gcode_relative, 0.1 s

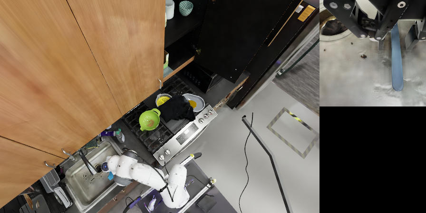R 496 328 17, 17 0 -99, 0 -100 0, 40. Camera 30 103 1817, 34 -27 -90, -62 -79 0

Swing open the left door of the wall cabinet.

G91 G1 X-0.6 Y-0.2 Z3.4 A0.0 B0.0 C0.0 S40.2
